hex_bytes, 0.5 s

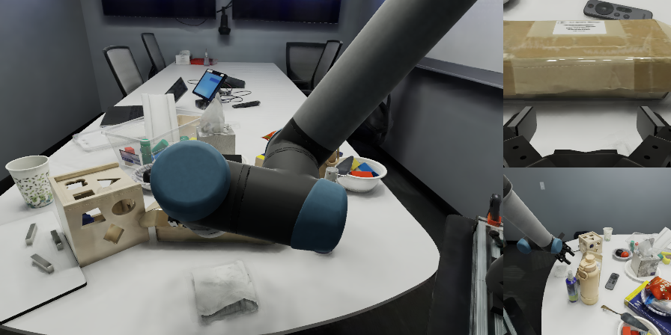R -55 336 460, 1 70 71, 100 0 -1, 85. Camera 437, 1 43 90, 100 -2 0

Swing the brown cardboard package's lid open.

7C57BF82B802830808003
